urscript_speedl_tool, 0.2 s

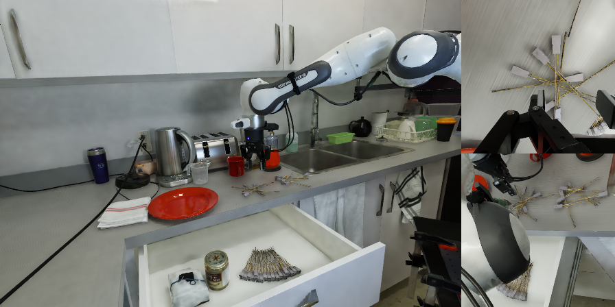R 84 284 866, 1 100 -2, 77 -2 -64, 59. Camera 383, -2 24 97, 100 7 0

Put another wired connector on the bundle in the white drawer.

speedl(in_tool([-0.064, -0.001, 0.131, 0.00, -0.01, -0.02]), a=5)
rq_move(169)
